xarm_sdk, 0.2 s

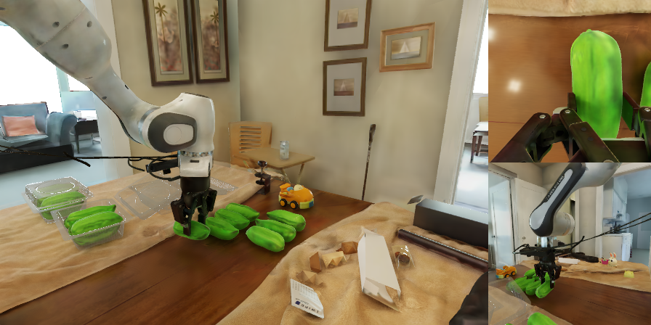R 586 194 56, -5 7 -100, 98 18 -3, 48. Camera 201 -448 435, 64 72 -27, 75 -66 -2
arm.set_servo_cartesian([585.6, 193.9, 55.8, -178.0, -4.7, 100.4])
arm.set_gripper_position(463)

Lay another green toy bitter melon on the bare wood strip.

arm.set_servo_cartesian([602.2, 196.5, 44.3, -180.1, -5.9, 100.1])
arm.set_gripper_position(80)
